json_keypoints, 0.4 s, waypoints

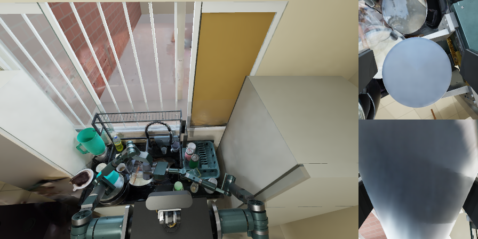R 395 196 409, 16 99 -7, -86 17 48, 69. L 425 194 458, -1 -22 -98, -39 -90 21, 79. Camera -73 -21 1544, 65 -4 -76, -6 -100 1
{"right": {"points": [376.9, 77.4, 417.6, 433.9, 188.0, 387.4, 357.1, 203.3, 429.8]}, "left": {"points": [426.7, 220.6, 574.8, 406.2, 149.5, 468.1, 444.4, 238.6, 447.4]}}

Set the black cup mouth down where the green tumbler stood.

{"right": {"points": [383.2, 77.2, 427.0, 422.6, 191.3, 407.0, 381.3, 199.5, 429.6]}, "left": {"points": [421.9, 220.9, 565.5, 402.5, 152.4, 458.2, 437.9, 236.5, 438.7]}}
